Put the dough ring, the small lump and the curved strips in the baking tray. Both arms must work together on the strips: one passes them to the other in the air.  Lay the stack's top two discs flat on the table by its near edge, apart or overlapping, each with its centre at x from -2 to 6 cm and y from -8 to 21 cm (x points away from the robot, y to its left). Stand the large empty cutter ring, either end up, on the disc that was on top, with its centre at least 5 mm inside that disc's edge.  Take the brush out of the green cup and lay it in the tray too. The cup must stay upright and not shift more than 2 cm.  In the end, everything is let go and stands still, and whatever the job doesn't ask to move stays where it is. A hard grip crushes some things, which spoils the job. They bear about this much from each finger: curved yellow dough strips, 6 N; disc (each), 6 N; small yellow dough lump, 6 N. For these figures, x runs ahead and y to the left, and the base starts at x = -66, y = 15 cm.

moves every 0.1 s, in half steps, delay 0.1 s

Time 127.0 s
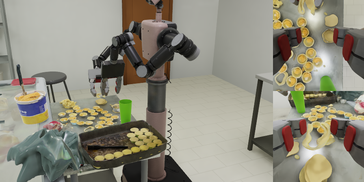C520 R436682737519541411402503481058e454621873 L455670714485591539595502532084e511617658 E500541

R521506482500490500500
R521508482500488500500
R519506483499490502500e499514466
R518498485499494502500e505516479
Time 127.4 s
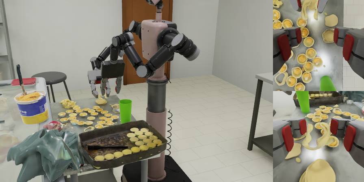C520 R440684734525541413404503473058e452622867 L455670714485591539595502532086e511617658 E500541

R516492484498496499500
R515494488500496500500
R515492488500496500500
R512494491
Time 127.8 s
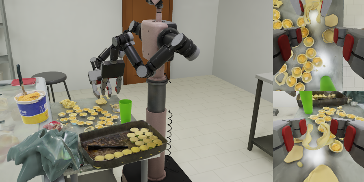C520 R443683731528541413405503470058e452623864 L455670714485591539595502532086e511617658 E500541

R512494491500496500500
R511494493
R507494492e506510489
R506498494e508512490
